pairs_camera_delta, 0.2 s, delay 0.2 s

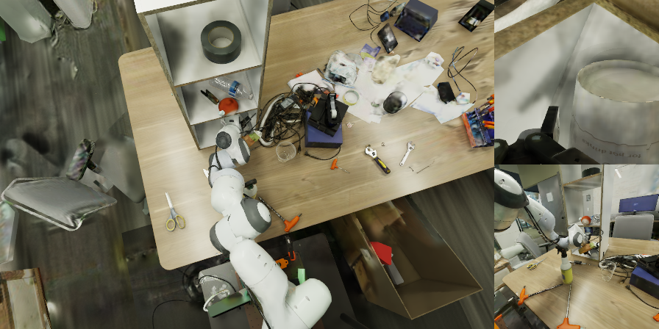R -30 -194 1492, 20 -29 94, -69 64 35, 80. Camera 1427, 2 -27 -96

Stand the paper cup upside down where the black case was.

position x=-2 y=-3 z=+0 rotation rx=+0.2 ry=+0.0 rz=+0.0 grip=-1
